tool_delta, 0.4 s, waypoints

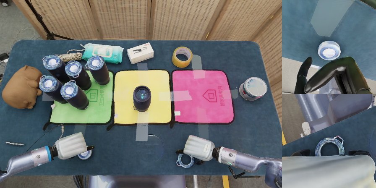R 205 829 18, -18 89 -43, -91 1 41, 79, tips -11 84 132, -20 148 143, -27 81 91, -40 84 74, -56 80 64. L -255 823 44, 16 93 -34, 91 0 42, 79, tips 21 79 134, 33 144 144, 34 79 85, 49 83 74, 61 81 59. Camera 865, 0 94 35, 100 0 0

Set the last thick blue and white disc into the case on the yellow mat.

R496500519500500500507t500500500i500499500 L508501519500500500499t500500500i500500500
